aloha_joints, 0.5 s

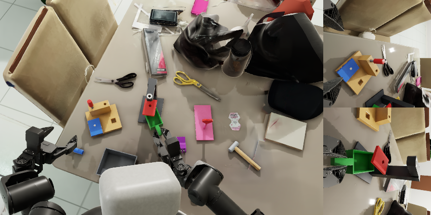R joints -3 -36 41 -127 -38 31 -30, 438 -24 51, 81 38 -44, 43 -90 0, 16. L joints 19 11 28 -155 -15 74 -55, 379 338 143, 79 -21 -58, -27 -96 -3, 92. Camera 32 -48 1164, 42 2 -91, 7 -100 1
[0.338, 0.188, 0.488, -2.701, -0.256, 1.293, -0.962, 1.00, -0.049, -0.620, 0.717, -2.213, -0.660, 0.547, -0.524, 0.17]

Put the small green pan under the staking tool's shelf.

[0.338, 0.188, 0.488, -2.701, -0.256, 1.293, -0.962, 1.00, -0.120, -0.554, 0.732, -2.123, -0.655, 0.565, -0.499, 0.00]
